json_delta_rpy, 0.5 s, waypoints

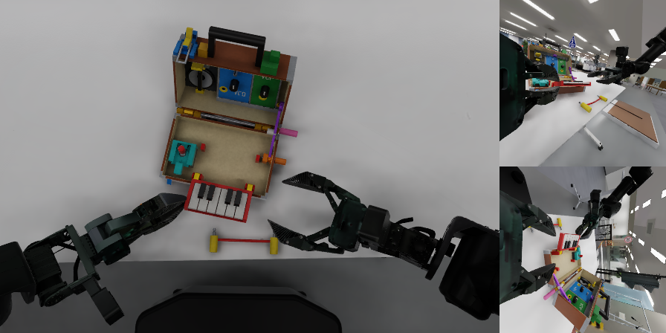R 378 -58 66, 32 88 -34, 94 -34 0, 72. L 374 114 56, 52 -82 -24, -35 5 -94, 14. Camera 303 -1 843, 17 -1 -98, 2 -100 2

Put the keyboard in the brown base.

{"right": {"position": {"x": -0.1, "y": 0.0, "z": 0.0}, "grip": 0.75}, "left": {"position": {"x": -0.1, "y": -0.8, "z": -2.2}, "rotation": {"roll": -0.6, "pitch": -2.2, "yaw": 0.6}, "grip": 0.29}}
